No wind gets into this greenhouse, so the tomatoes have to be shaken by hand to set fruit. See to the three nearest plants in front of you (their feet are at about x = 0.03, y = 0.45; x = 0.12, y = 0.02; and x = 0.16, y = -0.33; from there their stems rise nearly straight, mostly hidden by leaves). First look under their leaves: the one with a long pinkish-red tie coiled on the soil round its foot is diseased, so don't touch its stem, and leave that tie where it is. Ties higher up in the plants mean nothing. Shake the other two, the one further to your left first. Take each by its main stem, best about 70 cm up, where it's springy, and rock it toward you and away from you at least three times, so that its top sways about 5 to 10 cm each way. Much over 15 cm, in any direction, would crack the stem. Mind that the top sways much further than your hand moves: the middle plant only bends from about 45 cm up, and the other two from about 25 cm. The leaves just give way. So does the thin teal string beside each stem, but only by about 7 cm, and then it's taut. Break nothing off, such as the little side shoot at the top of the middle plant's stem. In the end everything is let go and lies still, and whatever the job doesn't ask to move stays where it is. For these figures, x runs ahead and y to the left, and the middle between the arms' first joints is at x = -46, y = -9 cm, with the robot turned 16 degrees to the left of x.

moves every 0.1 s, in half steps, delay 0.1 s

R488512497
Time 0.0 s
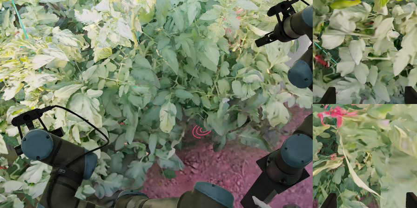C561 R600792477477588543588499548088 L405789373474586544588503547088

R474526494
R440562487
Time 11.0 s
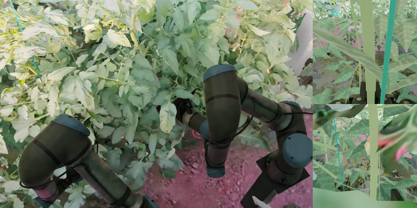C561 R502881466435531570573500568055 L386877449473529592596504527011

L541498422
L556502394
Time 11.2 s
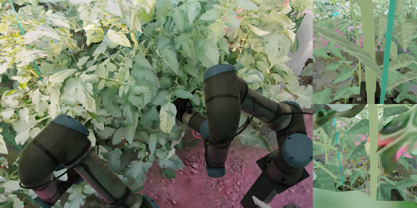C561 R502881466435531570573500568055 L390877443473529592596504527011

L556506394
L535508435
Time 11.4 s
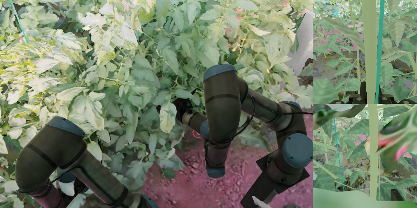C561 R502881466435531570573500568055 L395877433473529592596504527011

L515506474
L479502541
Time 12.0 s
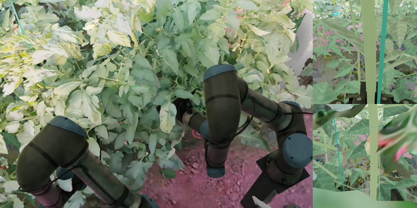C561 R502881466435531570573500568055 L388877446473529592596504527011

L485506526
L521502459
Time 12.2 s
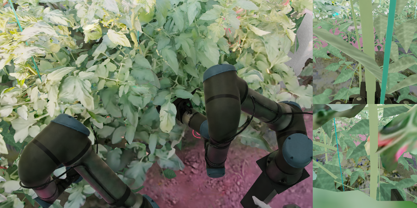C561 R502881466435531570573500568055 L386877449473529592596504527011

L541500422
L556502394
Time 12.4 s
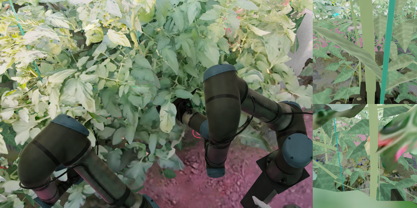C561 R502881466435531570573500568055 L390876443473529592596504527011

L555508396
L535508435
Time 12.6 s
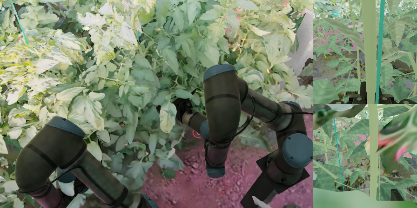C561 R502881466435531570573500568055 L395876433473529592596504527011

L515506474
L480502539
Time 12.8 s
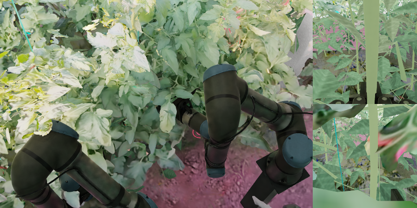C561 R502881466435531570573500568055 L397877430473529592596504527011

L459500578
L444504606
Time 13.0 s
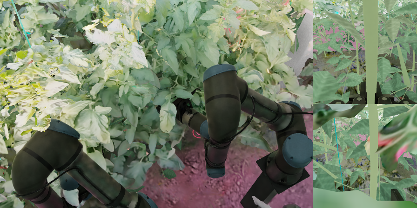C561 R502881466435531570573500568055 L393876436473529592596504527011

L445508604
L465508565
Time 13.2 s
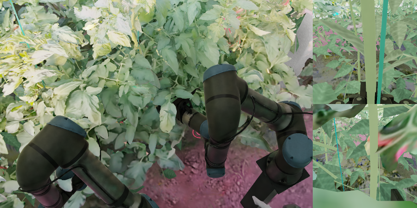C561 R502881466435531570573500568055 L388877446473529592596504527011

L485506526
L515502472
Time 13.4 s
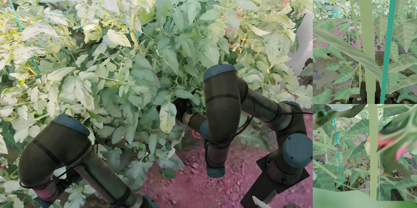C561 R502881466435531570573500568055 L386877449473529592596504527011

L530500446
L532500442
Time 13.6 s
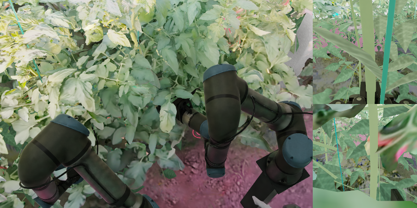C561 R502881466435531570573500568055 L389876445473529592596504527011

L522502457
L509502480
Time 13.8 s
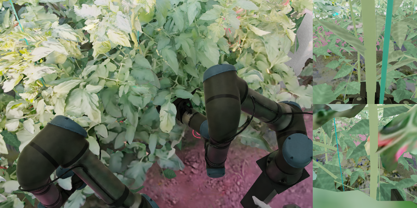C561 R502881466435531570573500568055 L391876441473529592596504527011

L502504490
L498504499
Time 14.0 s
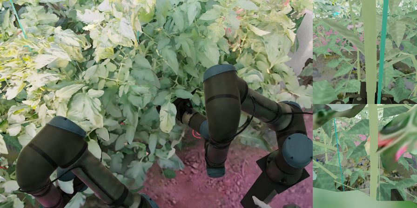C561 R502881466435531570573500568055 L392876439473529592596504527011

hold
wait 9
R487490518 L500502500500500500540
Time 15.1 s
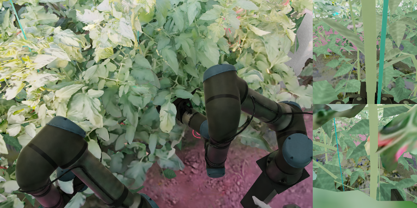C561 R502881466435531570573500568055 L392876439473529592596504527011

R475482539503500499500 L500502500500500500540
R459476560 L500504500500500500540
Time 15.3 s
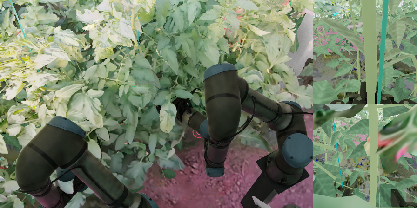C561 R500879469436531570573499568055 L392877439473529592596504527022

R452480566504500497500 L500502500500500500538
R458486553 L500500500500500500525
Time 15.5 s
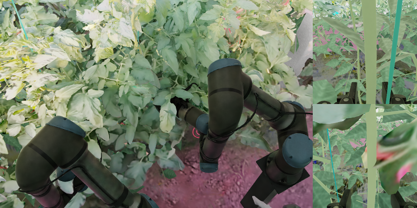C561 R496878475436531570573498568055 L392877439473529592596504527049

R469492534 L500498500500500500511
R485496513499500502460
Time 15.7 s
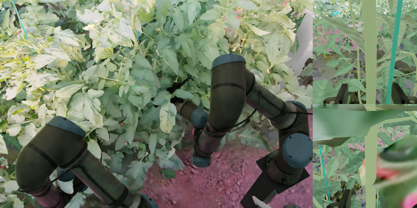C561 R492877479436531570573497568055 L392877439473529592596504527060

R493498506499500502460
R500500500500500500460
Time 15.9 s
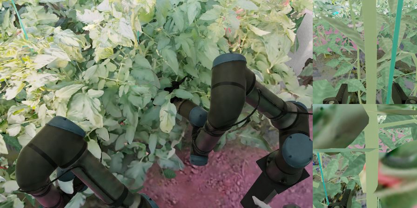C561 R492877480436531570573498568038 L392877439473529592596504527060

R500500500500500500462
R500500500500500500476
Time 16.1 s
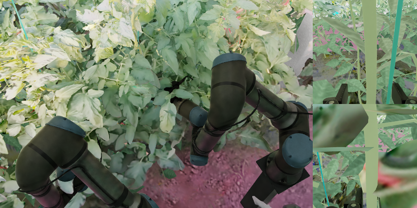C561 R492877480436531570573498568012 L391877439473529592596504527060

R500500500500500500488
R500500500500500500490
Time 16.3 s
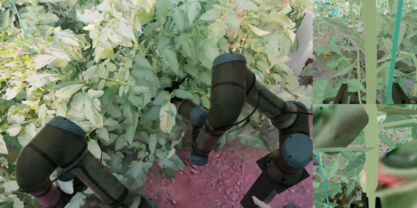C561 R492877480436531570573498568010 L392877439473529592596504527060

R500500500500500500490
R500500500500500500490
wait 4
R506500487 L503500488
R515502474 L507500477498500499500
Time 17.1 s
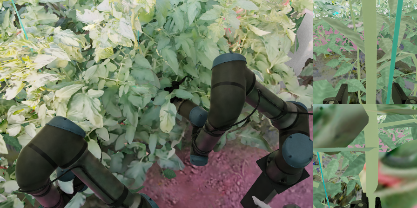C561 R492877479436531570573498568010 L392877439473529592596504527060

R520502461 L515492445495500497500
R522504457 L519484425491500496500
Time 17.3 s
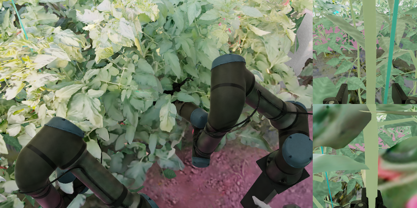C561 R494877476436531570573498568010 L393877435473531591596503527060

R514502471 L522472411487498494527
R506500487 L522466415486498493527
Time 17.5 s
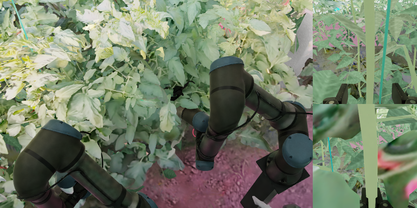C561 R496878473436531570573497568011 L395875427474535590596502527060

R483496527 L520452419484498492527
R468492558 L518446424482500492514
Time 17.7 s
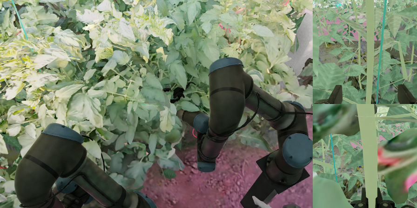C561 R495878473436531570573498568011 L397871419474540588596501528087

R456496579 L514434432479500492500
R457504577 L513430435477500492500
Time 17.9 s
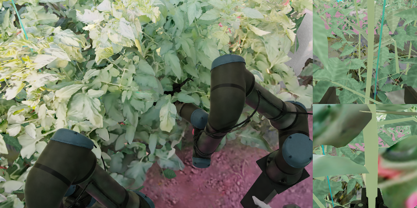C561 R491877481436531570573498568010 L398865413475547585596500528087

R473504549 L509432447479500492500
R488504521 L508440455481500493500
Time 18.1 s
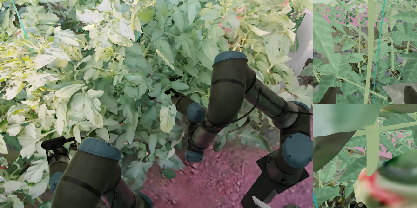C561 R488877487436531570573498568010 L399859407477553581596500528087

R516500470 L504460473486500496500
R532498442 L501470483492498498500
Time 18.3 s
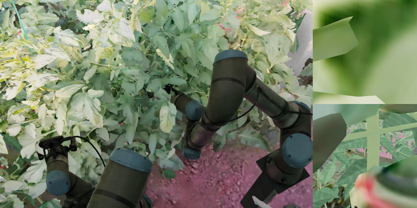C561 R488877486436531570573498568010 L400854404478558578596500528087

R543500418 L499488493
R542504420 L499494497
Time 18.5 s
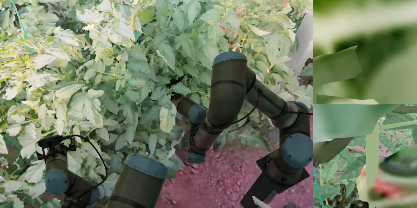C561 R492877479436531570573498568010 L400853403477559578596500528087

R526504448
R510500478
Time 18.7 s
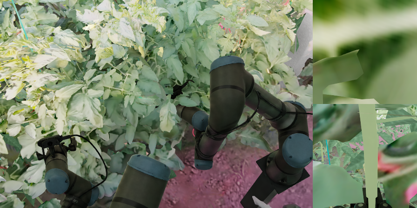C561 R496878472436531570573497568011 L400853403477559578596500528087

R483494527
R468492558
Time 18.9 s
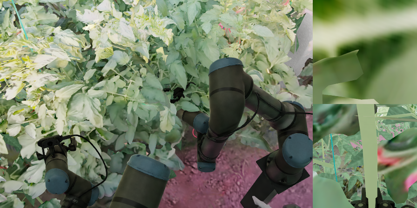C561 R495878473436531570573497568011 L400853403477559578596500528087

R456496579
R456502579
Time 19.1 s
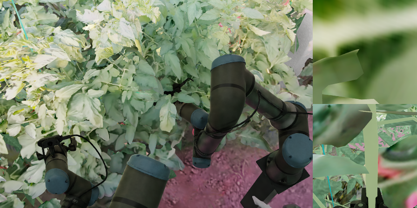C561 R491877481436531570573498568010 L400853403477559578596500528087

R473504549
R488504521
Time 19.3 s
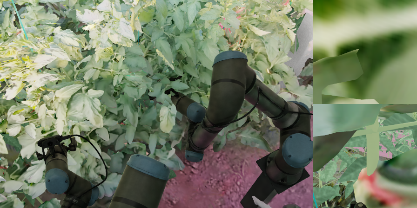C561 R488877487436531570573498568010 L400853403477559578596500528087

R516500470
R532498442
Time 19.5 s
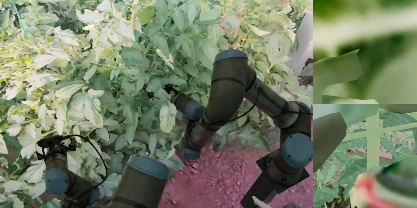C561 R488877486436531570573498568010 L400853403477559578596500528087

R543500418
R542504420
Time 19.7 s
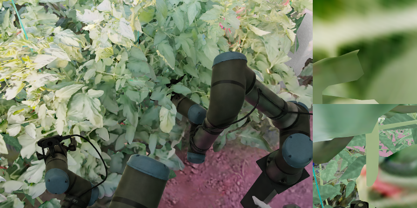C561 R492877479436531570573498568010 L400853403477559578596500528087

R526504448
R510500478
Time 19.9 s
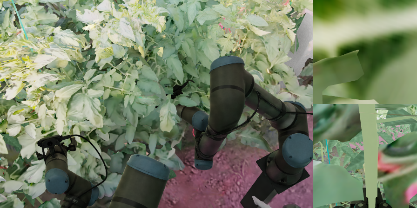C561 R496878472436531570573497568011 L400853403477559578596500528087

R483494527
R467492557
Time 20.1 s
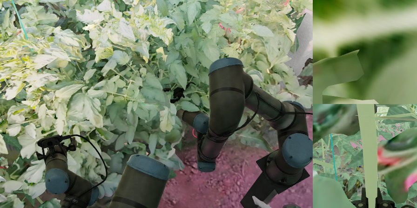C561 R495878473436531570573497568011 L400853403477559578596500528087

R456496579
R456502579
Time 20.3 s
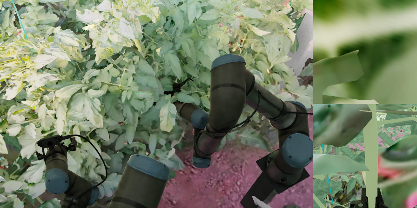C561 R491877481436531570573498568010 L400853403477559578596500528087

R473504549
R488504521
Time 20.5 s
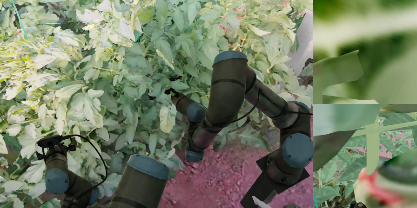C561 R488877487436531570573498568010 L400853403477559578596500528087

R516500470
R532498440
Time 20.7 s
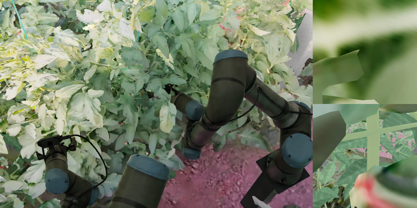C561 R488877486436531570573498568010 L400853403477559578596500528087

R543500418
R542504420
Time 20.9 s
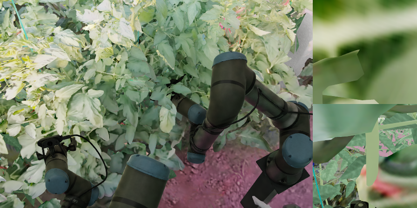C561 R492877479436531570573498568010 L400853403477559578596500528087

R526504450
R510500478
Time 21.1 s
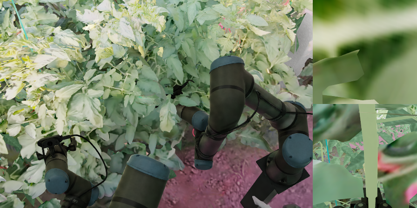C561 R496878473436531570573497568011 L400853403477559578596500528087

R483494527
R467492557
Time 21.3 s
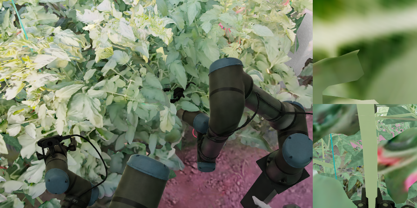C561 R495878473436531570573497568011 L400853403477559578596500528087

R456496579
R457502577
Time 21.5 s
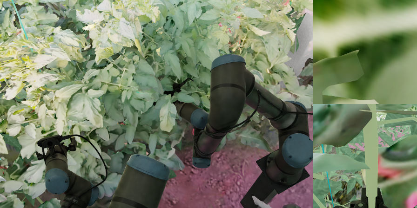C561 R491877481436531570573498568010 L400853403477559578596500528087

R473504549
R488504521
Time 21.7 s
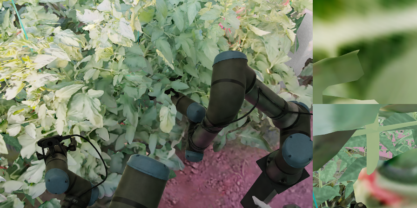C561 R488877487436531570573498568010 L400853403477559578596500528087

R512500479
R521498459
